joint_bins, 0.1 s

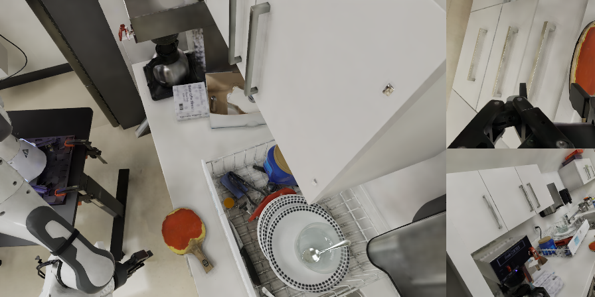R joints -38 39 -14 -108 65 126 -46, 474 -384 31, 47 40 -78, 64 45 62, 53. Camera 739 -510 1071, 3 45 -89, 100 -8 -1

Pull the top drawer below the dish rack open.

117 142 137 135 149 126 114 157
